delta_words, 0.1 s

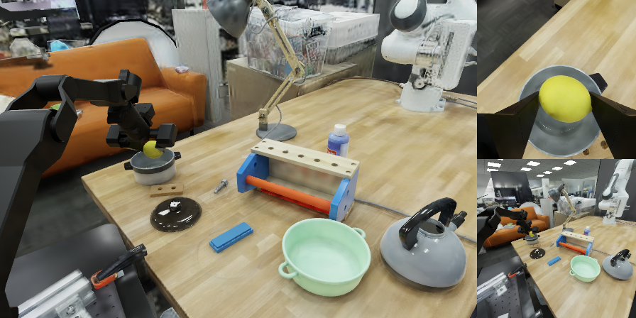R -265 386 763, 11 84 52, 99 -3 -17, 57. Camera 471, -2 49 87, 100 5 0

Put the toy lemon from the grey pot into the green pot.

R left 1 up 10 near 5 tipaway 0 close 5
